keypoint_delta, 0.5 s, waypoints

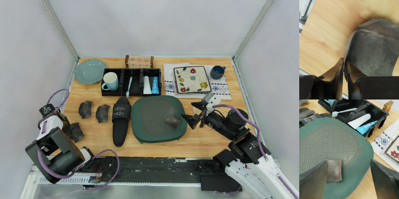R 158 600 302, -71 17 68, 68 -7 73, 64. L -451 822 269, -31 93 20, 81 15 57, 6. Camera 856, -1 86 51, 100 1 0

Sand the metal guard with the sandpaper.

R501495497495498495500498503 L504500500521502518487498495
